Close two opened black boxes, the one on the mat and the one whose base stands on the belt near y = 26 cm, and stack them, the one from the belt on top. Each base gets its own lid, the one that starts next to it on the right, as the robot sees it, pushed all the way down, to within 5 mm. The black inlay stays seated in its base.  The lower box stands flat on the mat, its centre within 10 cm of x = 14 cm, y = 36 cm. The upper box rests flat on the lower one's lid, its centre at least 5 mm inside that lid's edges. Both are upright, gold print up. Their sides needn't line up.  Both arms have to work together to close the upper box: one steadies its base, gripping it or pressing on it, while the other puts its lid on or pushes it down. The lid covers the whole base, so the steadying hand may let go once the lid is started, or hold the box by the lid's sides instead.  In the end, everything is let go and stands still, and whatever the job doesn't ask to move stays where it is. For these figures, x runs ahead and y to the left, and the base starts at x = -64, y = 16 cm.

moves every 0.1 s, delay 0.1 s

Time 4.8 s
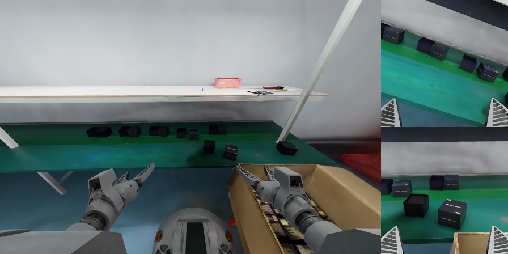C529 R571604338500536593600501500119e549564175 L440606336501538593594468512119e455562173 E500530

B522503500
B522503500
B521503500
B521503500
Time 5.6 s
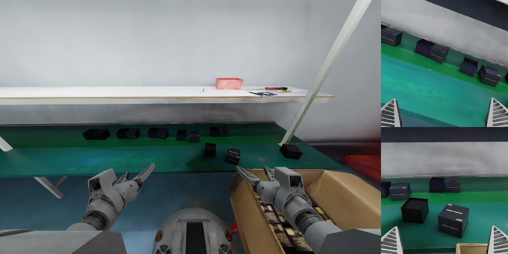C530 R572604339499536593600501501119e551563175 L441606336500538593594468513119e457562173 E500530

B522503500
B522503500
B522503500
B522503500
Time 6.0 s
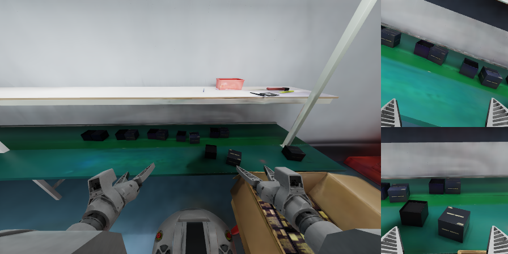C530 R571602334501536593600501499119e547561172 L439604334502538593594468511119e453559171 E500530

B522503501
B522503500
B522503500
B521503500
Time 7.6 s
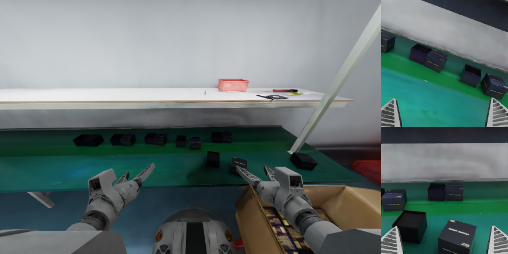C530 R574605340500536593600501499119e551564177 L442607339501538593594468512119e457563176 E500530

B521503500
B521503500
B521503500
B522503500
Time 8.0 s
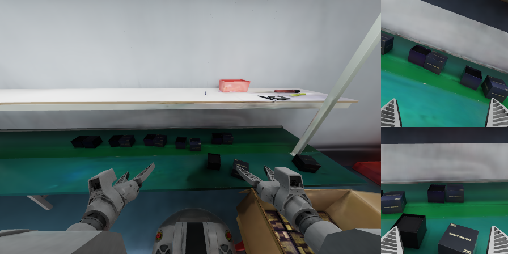C530 R571604338499536593600501501119e550563175 L439606335500538593594468513119e456562173 E500530

B522503500
B522503500
B522503500
B522503500
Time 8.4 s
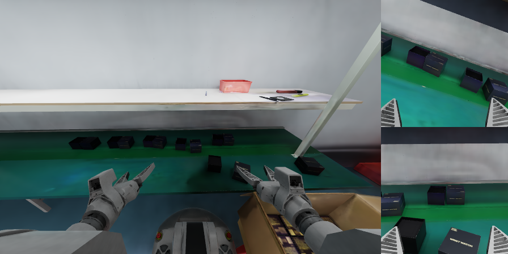C530 R573604334498536593600501501119e552563171 L441606331500538593594468513119e458562168 E500530

B522503500
B522503500
B522503500
B522503500
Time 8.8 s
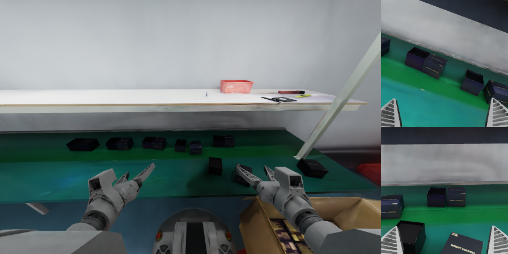C530 R570601340499536593600501500119e548560177 L438603338501538593594468512119e454559175 E500530

B522503500
B517502500
B512502500
B507502500
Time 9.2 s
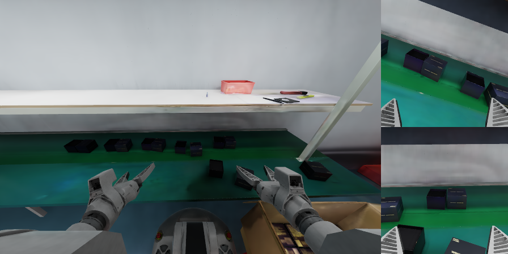C530 R571610335498536593600501502119e552569171 L439612331499538593594468514119e458567168 E500530

hold
hold
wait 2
R502501500500498500500 L507502503500504501500
R503503501499496500500 L513505506501509502500
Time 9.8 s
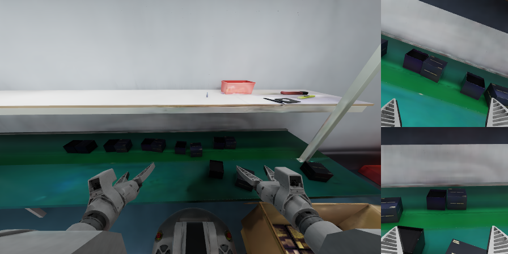C530 R570606337499536593600501501119e549566174 L438608335501538593594468512119e453565172 E500530

R504505502499493499500 L522509510501515503500e456514508
R505506503498491499500 L528510512502518503500e446518513
R507508504498490499500 L532511514502520504500
R507507504498489499500 L531510514502519504500
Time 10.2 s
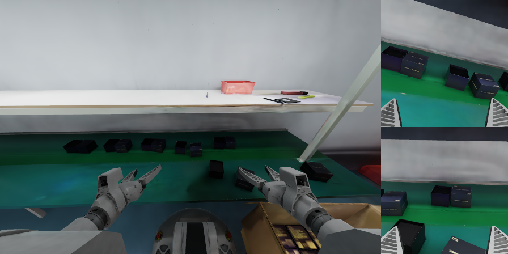C530 R573608337490538592599500511119e555571177 L447612339518537591596472492119e439570176 E500530

R507507504498489499500e536518513 L530510514502519504500
R507507505498489499500e539516514 L530510514502520504500
R507508504498488499500 L529510514502520504500
R507508504498488499500 L529510514502519504500
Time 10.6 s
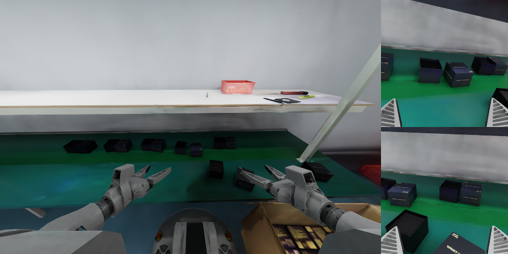C530 R577612338475542587596499528119e569579183 L461617345543536583590479462119e421579188 E500530

R507508504498489499500 L528510514502519504500
R508507504498489499500 L528510514502519504500
R508506505498488499500 L527510514502519505500
R508506505498488498500 L527510514502519505500
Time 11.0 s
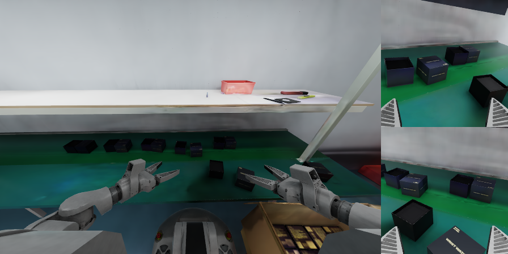C530 R580616339462546580590499543119e583582190 L473621350562537569578484439119e408584205 E500530

R509505505499488498500 L526509515502519505500
R509505505499489499500 L525508516503519505500
R510505505499489499500 L524508517503519505500
R509505505498489499500 L523508518503519505500
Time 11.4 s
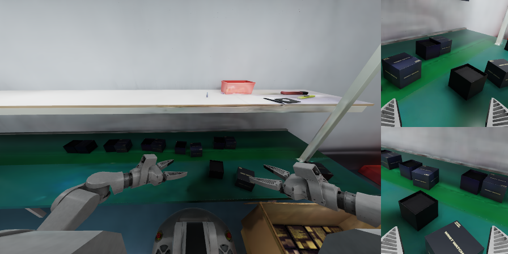C530 R583619340452548573583499555119e593583197 L484625353575539553561488422119e399586224 E500530

R510505505498489498500 L522507519504518505500
R510505505499488498500 L522507519504518505500
R511506505499488498500 L522506519504518505500
R511508505498489498500 L521505521504518505500
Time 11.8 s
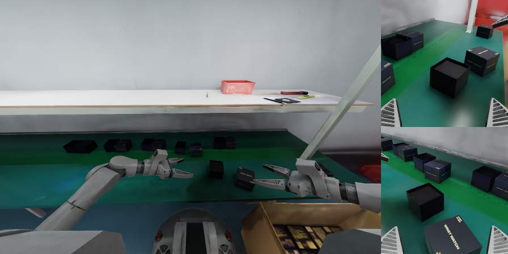C530 R587623341440552562572500570119e605581208 L497631358585543529535493407119e397585251 E500530

R512510506498489498500e528487526 L523507523504517505500
R512511506499490498500e528483526 L524508524504516504500
R509507504499493498500 L518503519503511502500e509487547
R508509503500494499500 L519505519503508501500e510486541
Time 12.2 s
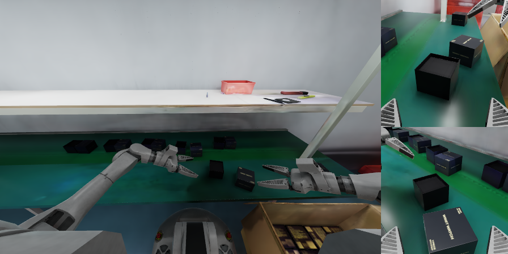C530 R591627342435554553563500577119e613578217 L507636362587547512515496401119e400583272 E500530

R507511503500494500500 L519510518502508502500
R509510505500495499500e515486516 L520509517502507502500
R508508505500496499500e517482513 L518507515502506501500
R506508502499497499500 L515507510502505500500e514489527
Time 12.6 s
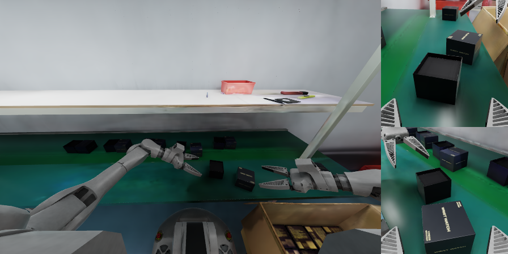C530 R593632343431555547557501582119e618576224 L515642368587549502504498400119e407579287 E500530

R505506501 L513506509501504500500e510487524
R503502502501498499500 L507502511501502501500
R502502501e508488505 L507500509501502500500
R501502502e510485504 L507501504
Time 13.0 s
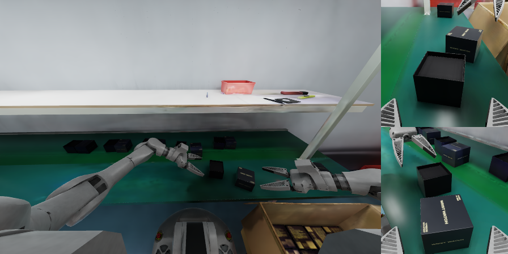C530 R595634343431555546555501583119e620573226 L519644370587550499500499400119e411576294 E500530

R502505499 L505503503501502501500
R502504499499499500500 L505504502e503489512
R501502500 L505503503e503488513
R501500502e506490505 L501499508501501500500
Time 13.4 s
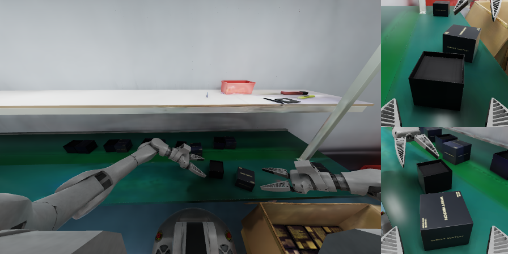C530 R596636343431556545555501584119e622570227 L522647370586551497497499400119e414575298 E500530

Re507488505 L502499506
R502502499 L503499502
hold
hold
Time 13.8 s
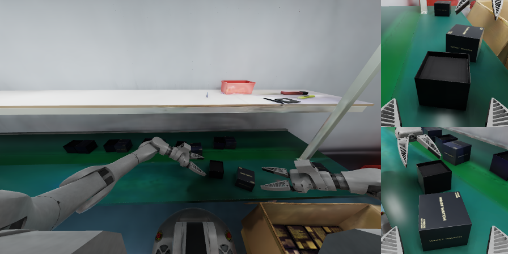C530 R596636343430556545554501584119e624567228 L522647372586551497496499400119e415573300 E500530

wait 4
R495507504 L506507500
R490514507 L512514500
R486515514 L520519501
R483516517 L524520502
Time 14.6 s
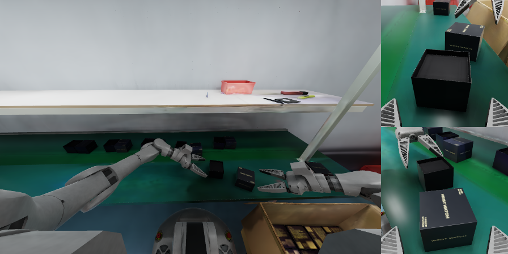C530 R592642345430556544555503584119e623569230 L526651371586550496496499400119e419574302 E500530

R485512516 L523515501
R488507514 L520510501
R491504510 L513506501
R494503507 L509505500e506495506
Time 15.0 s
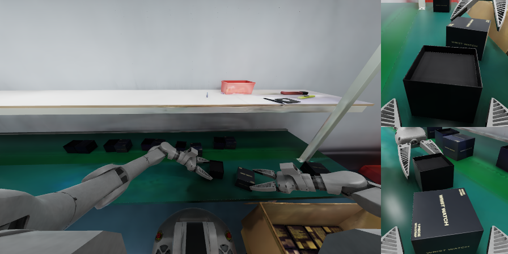C530 R586646349430556545554501584119e622572233 L534656371586550496496499400119e426575304 E500530

R497502504500499499494 L504503501501500500494e502495505
R499501502500500499494 L499498505501499500494
R501500501500500500488 L498498505500499500488
R501501500500500500488 L499498503500499500488
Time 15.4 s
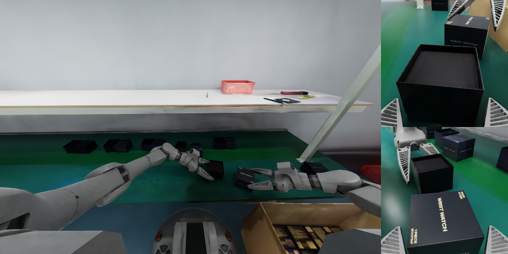C530 R585646350430556545554501584108e622572234 L535657371586551496495500400108e427574306 E500530

R500500500500500500488 L500498502500499500488
R500500500500499500488 L500499502500499500488
R500500500500499499494 L499500501500500500488
R500500501500500499494 L499500501500500500488
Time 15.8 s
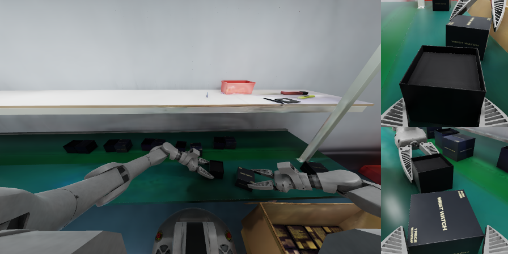C530 R585646350430556544554501584107e622573234 L535657371586551496495500400098e427574306 E500530

R500500500500500500494 L500501500500500500494
R501501499500500500504 L500500500500500500494
R500487500 L500490500500500500494
R499473500 L500480500500500500504
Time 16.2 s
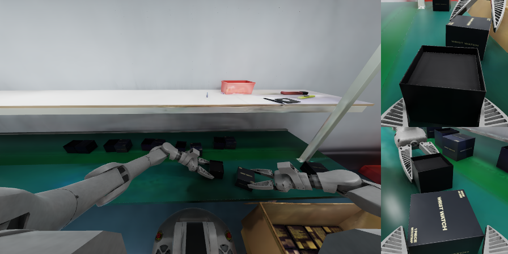C530 R586645351430556544554500584107e622572234 L535656371586551496495500400097e427574306 E500530

R498476498 L499485500
R498487495 L499496500
R499490497
R498491498
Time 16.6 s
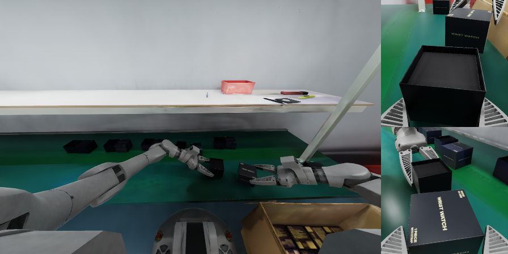C530 R586636351431556545554500584107e624568232 L535652372586551496496500400098e424573305 E500530

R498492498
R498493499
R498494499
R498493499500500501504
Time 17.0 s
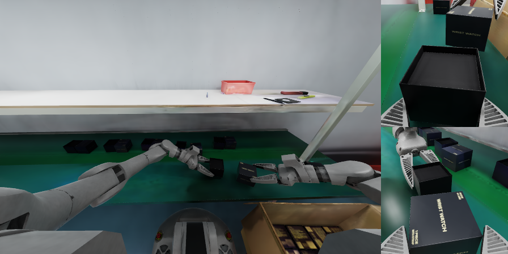C530 R586634351431556545554500584100e625566231 L535652372586551496496500400098e424573305 E500530

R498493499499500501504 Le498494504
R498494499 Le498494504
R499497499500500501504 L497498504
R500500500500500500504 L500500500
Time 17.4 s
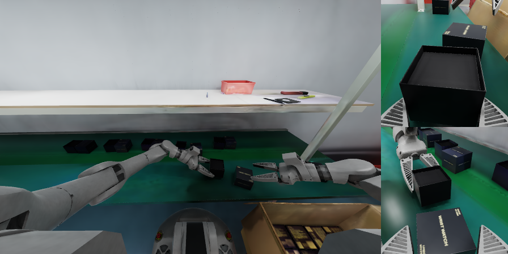C530 R586632351430556544554501584091e625566231 L535652371586551496496500400098e424572306 E500530

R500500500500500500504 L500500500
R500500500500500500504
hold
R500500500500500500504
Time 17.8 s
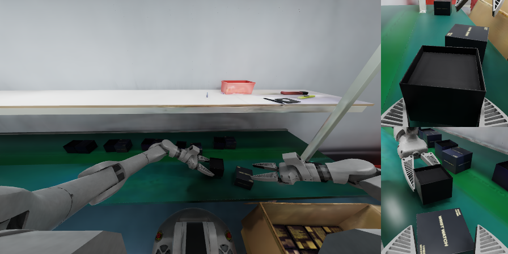C530 R586632351430556544554500584081e625566231 L535651372586551497496500400098e423572306 E500530

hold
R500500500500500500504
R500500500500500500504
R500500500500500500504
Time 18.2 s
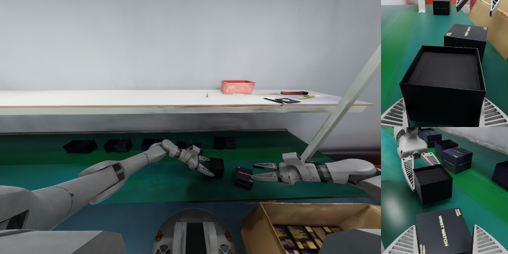C530 R586632350430556544554500584073e625566231 L535651372586551496495500400098e424571306 E500530

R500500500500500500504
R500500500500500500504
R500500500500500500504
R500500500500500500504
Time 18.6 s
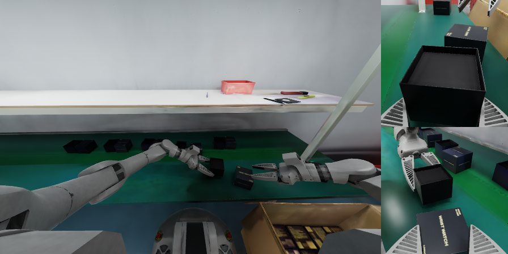C530 R586632350430556544554500584062e625566231 L535651372586551496496500400098e423571306 E500530

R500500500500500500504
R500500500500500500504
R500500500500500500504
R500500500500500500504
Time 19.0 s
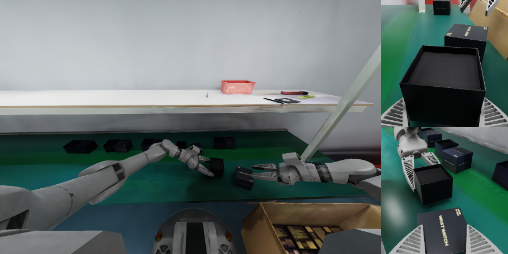C530 R586632350430556544554500584052e625565231 L535651372586551496496500400098e423571306 E500530

R500500500500500500504
R500500500500500500504
R500500500500500500504
R500500500500500500504
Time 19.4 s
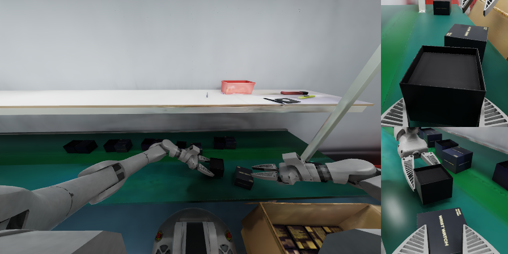C530 R586632350430556544554500584044e625565231 L535651372586551496496500400098e423571306 E500530

R500500500500500500504
R500500500500500500504
R500500500500500500504
R500500500500500500504
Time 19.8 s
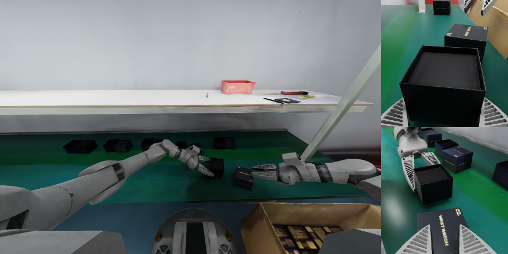C530 R586632350430556544554500584033e625565231 L535651372586551496496500400097e423571306 E500530

R500500500500500500504
R500500500500500500504
R500500500500500500504
R500500500500500500504
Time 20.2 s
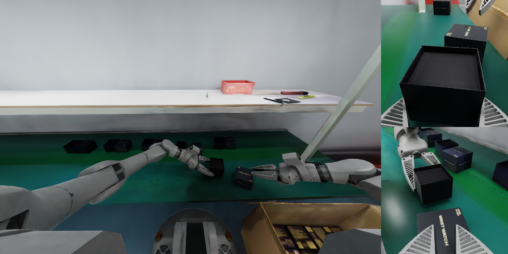C530 R586632350430556544554500584023e625565231 L535651372586551496496500400097e423571306 E500530

R500500500500500500504
R500500500500500500504
R500500500500500500504
R500500500500500500504
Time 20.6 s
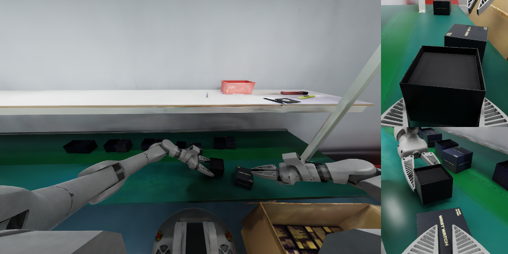C530 R586632350430556544554500584014e625565231 L535651372586551496496500400097e423571306 E500530

R500500500500500500504
R500500500500500500504
R500500500500500500504
R500500500500500500504
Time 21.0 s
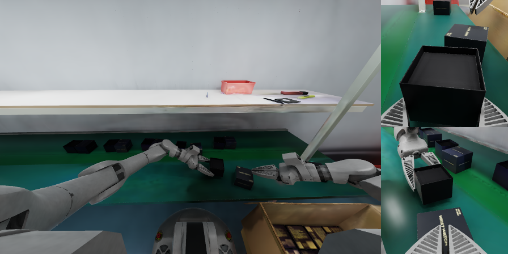C530 R586632350430556544554500584004e625565231 L535651372586551496496500400097e423571306 E500530

R500499500500500500504
R500499500500500500504
hold
hold
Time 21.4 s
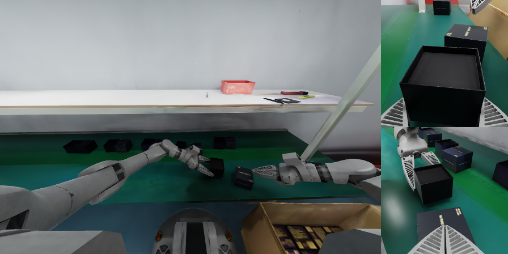C530 R586632350430556544554501584000e625565231 L535651372586551496496500400097e423571306 E500530

hold
R502501499500500500540
R504502497500499500540
R509504494500499501540
R512505493500498501540
R508502496500499500540
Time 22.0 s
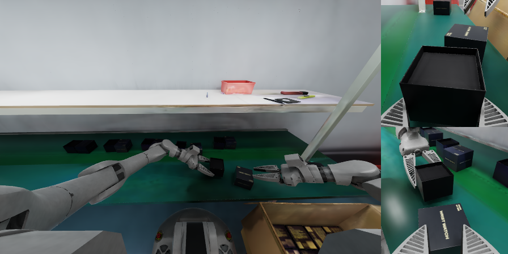C530 R588633348430556543553501585053e625566231 L535651372586551496496500400097e423571306 E500530

R508501498501499500540
R508503496500498500540
R508503496500499500529
R506500498501499500513
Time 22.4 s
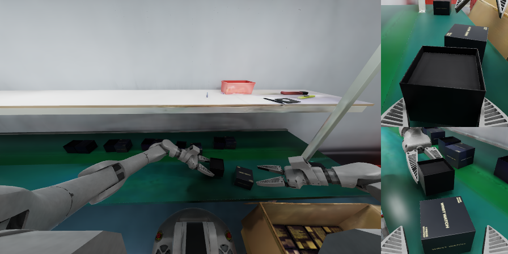C530 R592634347429556542552502586111e625567232 L535651372586551496496500400097e423571306 E500530

R503501498
R503502498
R504502497
R505503496e502496503
